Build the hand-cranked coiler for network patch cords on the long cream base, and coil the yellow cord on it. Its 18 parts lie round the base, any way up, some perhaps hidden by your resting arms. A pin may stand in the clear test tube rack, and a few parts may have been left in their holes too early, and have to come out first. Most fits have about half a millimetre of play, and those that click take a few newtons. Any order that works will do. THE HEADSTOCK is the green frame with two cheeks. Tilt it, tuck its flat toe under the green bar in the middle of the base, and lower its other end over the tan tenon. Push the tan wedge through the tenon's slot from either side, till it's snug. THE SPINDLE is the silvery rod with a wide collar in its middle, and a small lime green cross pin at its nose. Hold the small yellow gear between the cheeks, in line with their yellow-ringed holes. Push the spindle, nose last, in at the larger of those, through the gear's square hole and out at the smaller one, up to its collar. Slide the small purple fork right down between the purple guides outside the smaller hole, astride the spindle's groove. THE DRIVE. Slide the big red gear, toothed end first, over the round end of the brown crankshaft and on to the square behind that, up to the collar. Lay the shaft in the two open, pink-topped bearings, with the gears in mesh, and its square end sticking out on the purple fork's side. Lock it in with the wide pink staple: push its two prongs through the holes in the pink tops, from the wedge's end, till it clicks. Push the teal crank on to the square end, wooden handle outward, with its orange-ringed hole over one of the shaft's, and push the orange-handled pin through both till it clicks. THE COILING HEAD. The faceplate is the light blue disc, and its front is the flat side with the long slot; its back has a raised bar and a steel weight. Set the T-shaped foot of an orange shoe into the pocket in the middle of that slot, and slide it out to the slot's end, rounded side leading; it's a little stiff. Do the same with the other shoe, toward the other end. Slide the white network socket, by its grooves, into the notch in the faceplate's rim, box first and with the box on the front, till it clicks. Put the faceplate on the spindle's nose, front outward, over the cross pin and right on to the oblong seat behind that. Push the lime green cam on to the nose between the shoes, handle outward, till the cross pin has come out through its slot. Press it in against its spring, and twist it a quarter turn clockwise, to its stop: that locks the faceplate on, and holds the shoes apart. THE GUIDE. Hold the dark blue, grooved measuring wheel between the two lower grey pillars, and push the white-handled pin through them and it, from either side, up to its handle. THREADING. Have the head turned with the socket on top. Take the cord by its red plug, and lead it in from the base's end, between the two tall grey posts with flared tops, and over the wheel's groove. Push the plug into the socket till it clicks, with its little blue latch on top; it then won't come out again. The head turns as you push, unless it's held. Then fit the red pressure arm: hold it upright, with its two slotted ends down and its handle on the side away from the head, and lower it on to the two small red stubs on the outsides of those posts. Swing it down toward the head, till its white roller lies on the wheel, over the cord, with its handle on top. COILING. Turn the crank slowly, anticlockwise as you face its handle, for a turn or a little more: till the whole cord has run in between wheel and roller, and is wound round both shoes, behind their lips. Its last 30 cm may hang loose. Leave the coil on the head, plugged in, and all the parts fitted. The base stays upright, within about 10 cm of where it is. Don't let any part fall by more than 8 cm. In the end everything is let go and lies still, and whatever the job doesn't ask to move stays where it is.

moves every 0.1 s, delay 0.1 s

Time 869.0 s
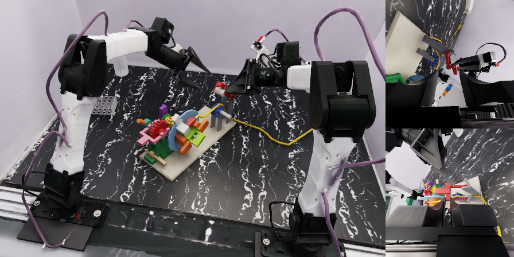C544 R524634438416531545554562557012 L506635451585553503551418525058

R499505500522506479490
R500504501523506480490
R500504502523507480490
R500504502523507481490
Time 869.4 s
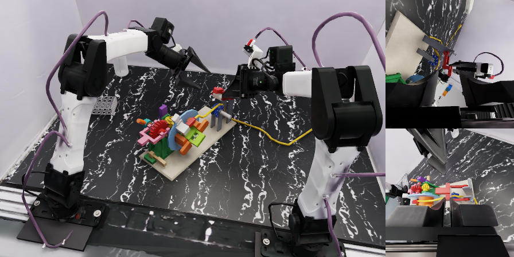C544 R521637436423536553564535569012 L506635451585553503551418525058

R501503503523507481490
R501502503522506482490
R502501502518505486490
R502500502513504490490
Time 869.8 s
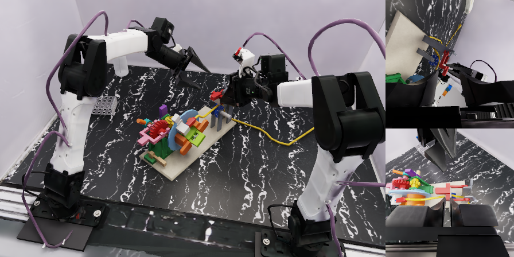C544 R520640434430537561568508573012 L506635451585553503551418525058

R502499501509504494490
R501499500506504496490
R500500498505504496490
R500499498503504498490
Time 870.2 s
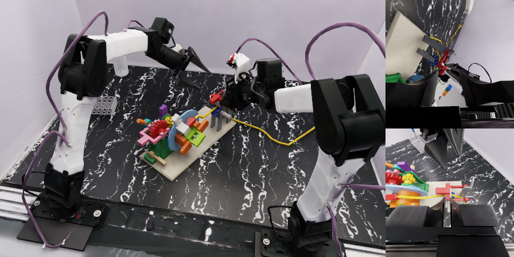C544 R520641434432537563568498574012 L506635451585553503551418525058

R500498499502504499490
R501498499
R501498498
R501498499
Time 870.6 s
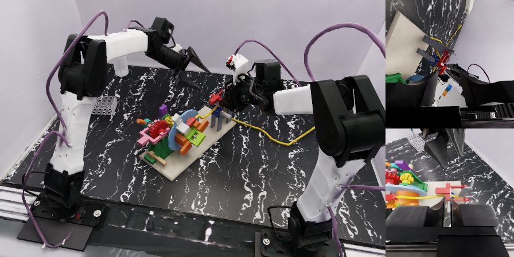C544 R519642434433536565568496573012 L506635451585553503551418525058

R501498498
R501498498
R501498499
R501498499
R501498498
R501498499
R501498498
R501498498
R501498499
R501499499500501500522
R500500500500500500522
R500500500500500500520
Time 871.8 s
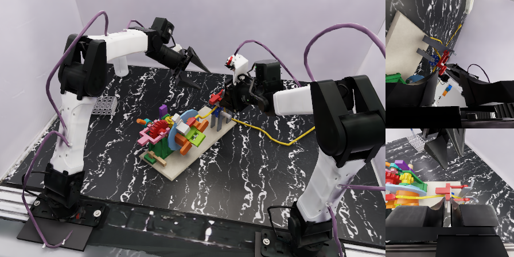C544 R519642434433536565568495573022 L506635451585553503551418525058

hold
R501499500
hold
R501498500
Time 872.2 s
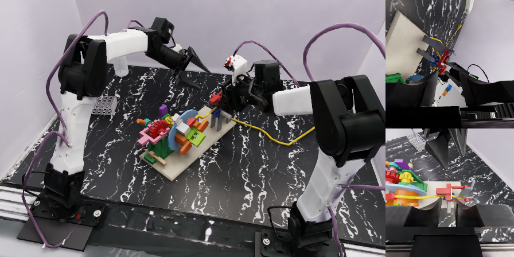C544 R519642434433537565568494573033 L506635451585553503551418525058

R501498500
hold
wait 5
R507496493498500501500 L486506499497497505490
R512493485497500500500 L472512497493493509490
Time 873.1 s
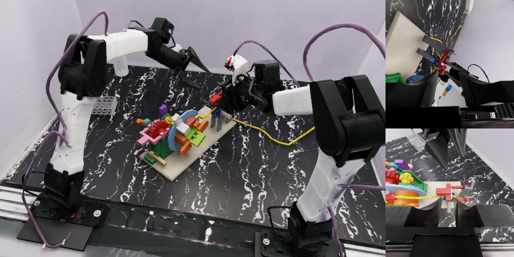C544 R519642434433536565568494573033 L506635451585553503551418525056

R514492481497499500500 L467514496491492511493
R516489476 L457514495490490512500
R512480477502499501500 L453512496491489512500
R508473478505498501500 L452513492490489513500
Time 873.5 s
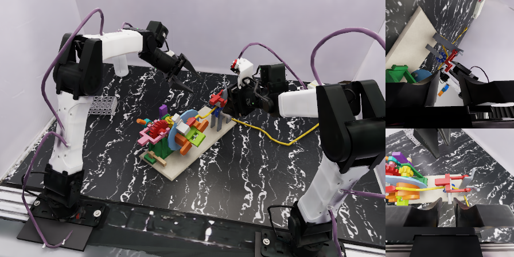C544 R525644428436543564571500571033 L497639449579561503556426538049

R501472472507497501500 L452513488489489513500
R495475467508497501500 L452513485489490513500
R492481461507497501500 L452514481488490513500
R491482465507497501500 L452515479488490513500
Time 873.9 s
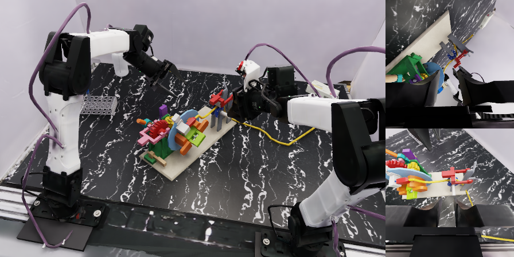C544 R526641418437543565571499570033 L483642445571570503559438552049

R489481471507497502500 L452516478488491513500
R491482478507497502500 L455516478489491513500
R493484487507498501500 L458519478489492512500
R494485494507498501500 L462520479490493511500
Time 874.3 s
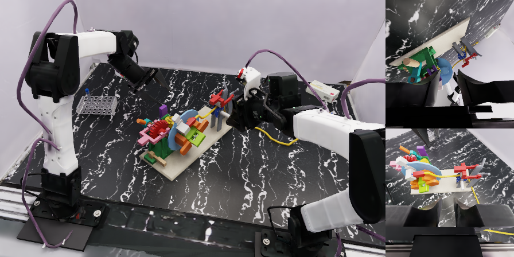C544 R524639409435541564570498571033 L471646439564577502559450564049

R495485500507498501500 L466520481491494509500
R495486501507497502500 L471518484493495508500
R495485501507497502500 L478513488495497506500
R495485501507497502500 L482511489496498505500
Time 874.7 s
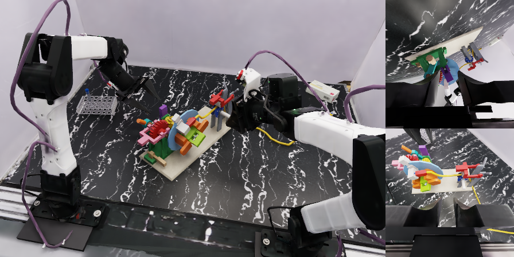C544 R524639409436541564570498571033 L464651434559581499558458570049

R495484502507497502500 L486510490497499504500
R495485502507497502500 L486510489496499504500
R495486502507497501500 L487510491497499503500
R496489502505498501500 L488509492497499503500
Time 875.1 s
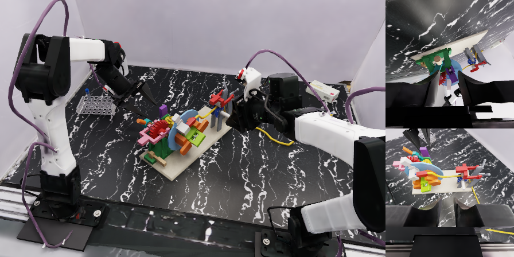C544 R524637409435539565570497572033 L461653432557582497557462573049

R497494501503498500500 L488509491497499503500
R498497500 L488508492498499503500
L489507493498499503500
L491505496
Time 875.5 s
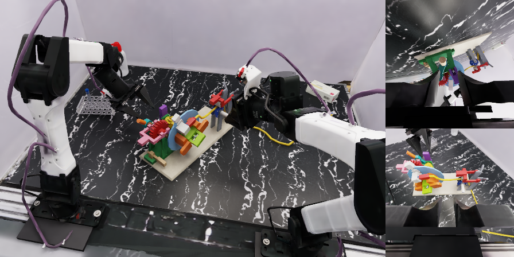C544 R523635409434537565569496572033 L460655430557582496557465574049

L493503498
L494503498
L493503498
L494503498
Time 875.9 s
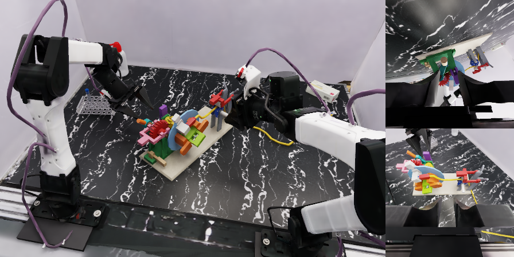C544 R523635409433537565568495573033 L459655430556583496557465575049

L494503498
L496502498
L498501498
hold
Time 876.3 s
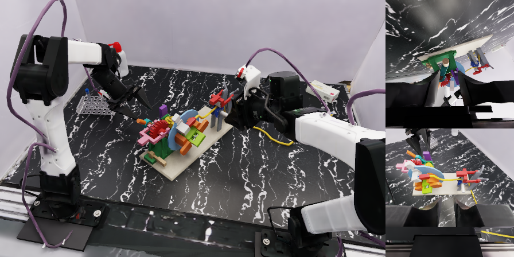C544 R523635409433537565568495573033 L458656430555583496557466575049

hold
hold
hold
hold
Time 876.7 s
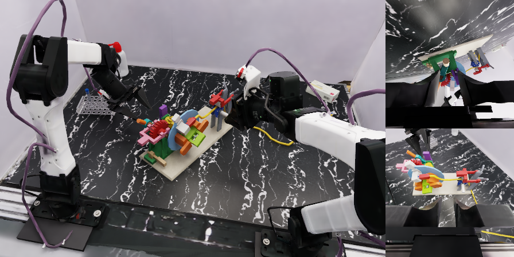C544 R523635409433537565568495573033 L458656430555584496557466574049

hold
hold
hold
hold
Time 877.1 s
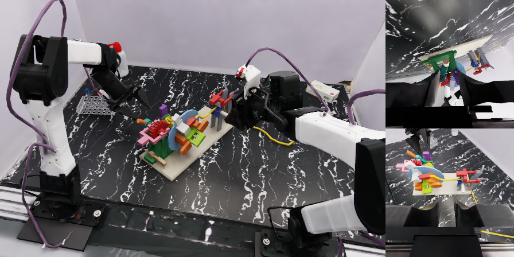C544 R523635409433537565568495573033 L458656430555584496557466574049

hold
L502503497497502500500
L504505494495503501500
L505508494494504501500
L507511497493505501500
L510515501494505501500
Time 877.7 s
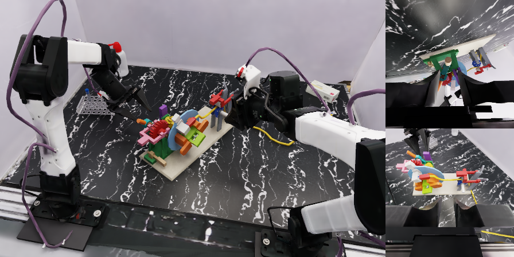C544 R523635409433537565568495573033 L457656428554584493558468575049

L512516503495505501500
L513513504497504500500
L511511504499503500500
L510510505
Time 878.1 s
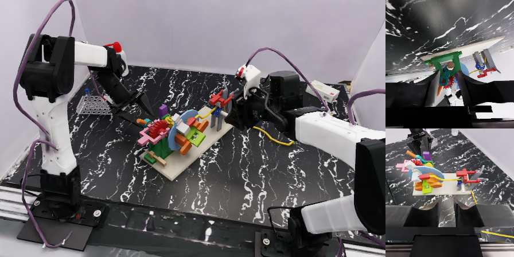C544 R523635409433537565568495573033 L459660426553584486561474575049

L510510505500502500500
L510513504
L510515503
L509513503
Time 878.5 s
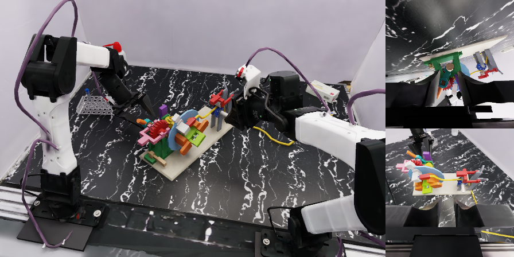C544 R523635409433537565568495573033 L461661427553584486562473573049

L507512502
L506511501
L505511501497500500500
L505511501497500500500
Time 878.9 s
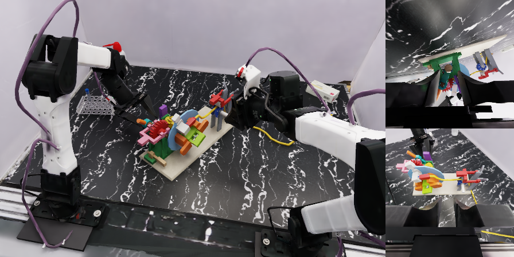C544 R523635409433537565568495573033 L461661427553584487563472573049

L505511500497500500500
L504508501
L503503501
L502500501
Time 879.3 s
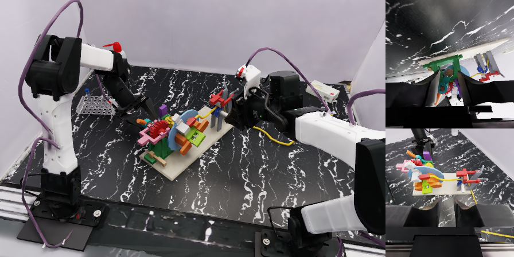C544 R523635409433537565568495573033 L462664427553584484563474573049

L501499501
hold
hold
hold
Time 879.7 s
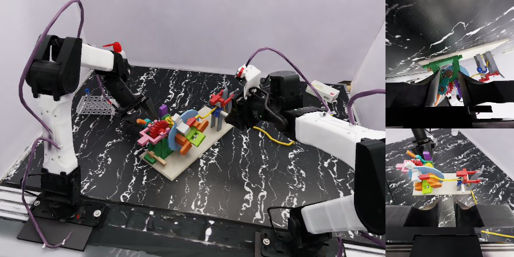C544 R523635409434537565568495573033 L462664427553584485563474573049

L501499500500500500460
L501499500500500500460
L500499500500500500462
L500499500500500500483
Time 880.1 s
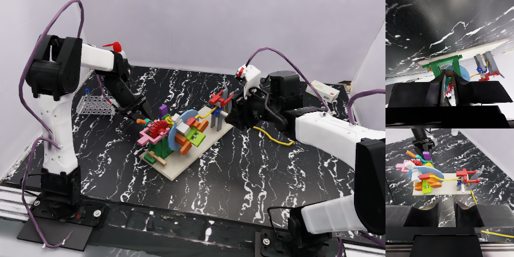C544 R523635409434537565568495573033 L462664427553584485563474573018

L500499500500500500483
L500499500500500500483
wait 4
L498501500
L497503499
L495504497
L494506495
L493507493
L492507492
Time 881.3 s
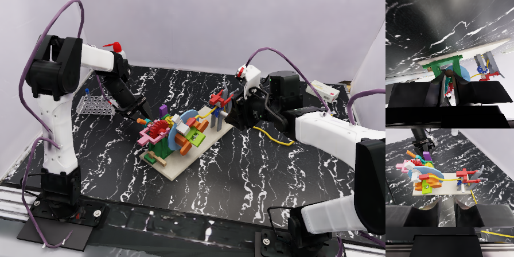C544 R523635409434537565568495573033 L462665427553583484562474574018

L490507491
L489507490
L488506488
L487506488
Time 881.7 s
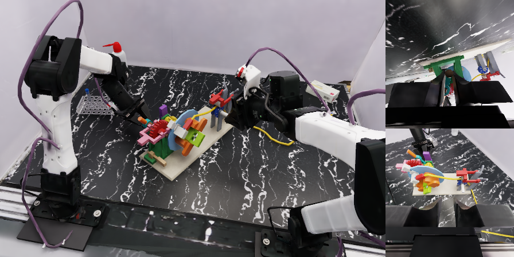C544 R523635409434537565568495573033 L461666425555582485561473574018

L487505486
L486505485500501503490
L486503485500501503490
L485502485500502503490
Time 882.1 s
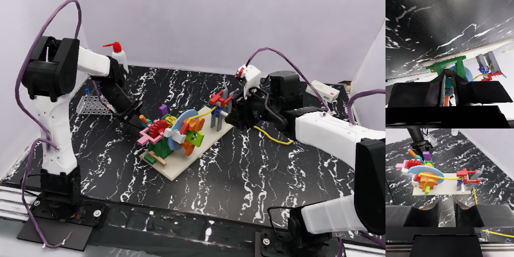C544 R523635409434537565568495573033 L460667424555582486561472574018

L485501484499502503490
L485500483499502503490
L484499483499502503490
L484497483499502503490
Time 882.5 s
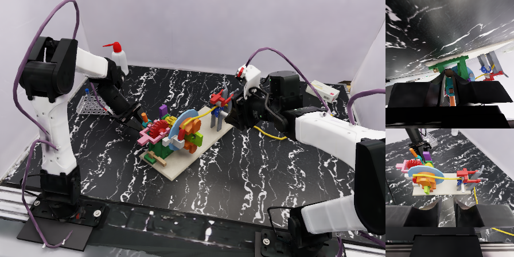C544 R523635409434537565568495573033 L458667422555582485561472574018

L484496483499502503490
L484495483499501503490
L484494482499501503490
L485492482498501502490
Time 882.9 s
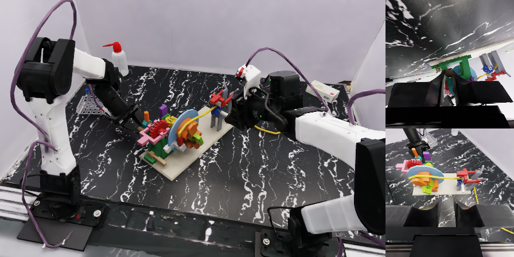C544 R523635409434537565568495573033 L457667420555583486561472574018

L485491483498501502490
L486491483498501502490
L487490483
L487489484
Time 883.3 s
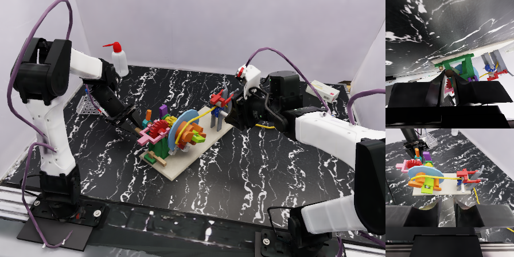C544 R523635409434537565568495573033 L455666418554583485562473574018

L488488484
L488487485
L489487486
L489486487
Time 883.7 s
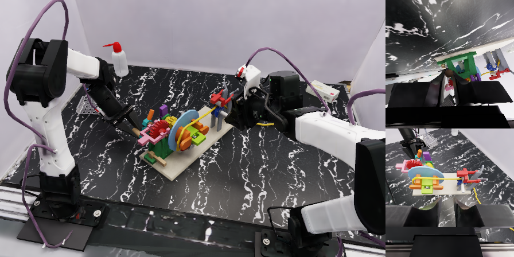C544 R523635409434537565568495573033 L453664416553584484563474573018

L490485487
L491485488
L492485489
L493484490
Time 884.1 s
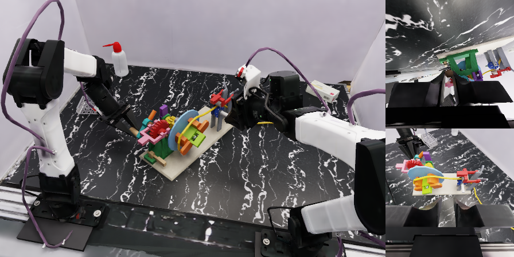C544 R523635409434537565568495573033 L452662414552584484563475573018

L493484491
L494483491
L495482493
L495481494
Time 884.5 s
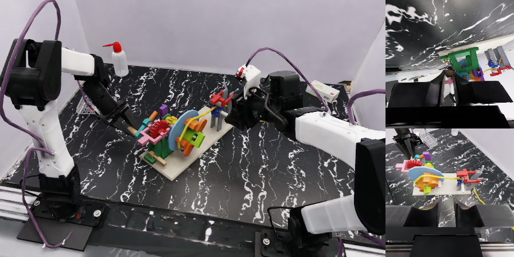C544 R523635409434537565568495573033 L451660413552584484563475574018

L496480495
L496479495
L497478496
L498477496
